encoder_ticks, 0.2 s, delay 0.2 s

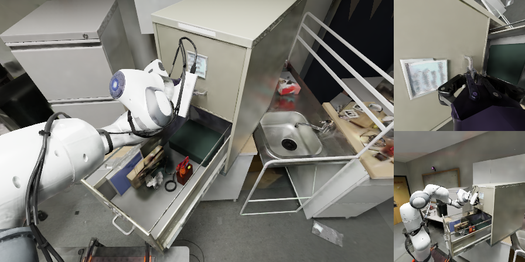R joints -11 -5 -18 -119 -47 167 -43, 628 -319 537, 66 -51 -55, -47 30 -83, 12. Camera 8 -340 1006, 66 1 -75, 0 -100 0
1926,1992,1849,691,1515,3952,1563,12

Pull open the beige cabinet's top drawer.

1915,1837,1877,543,1423,3920,1639,0
